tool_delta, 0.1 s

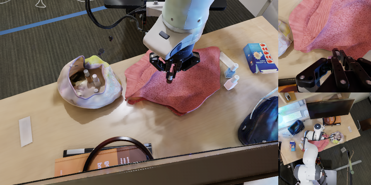R 97 459 299, 3 100 1, 100 -3 -2, 14. Camera 607, 1 89 45, 100 -1 0

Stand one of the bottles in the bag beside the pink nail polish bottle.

R500534505503500503486
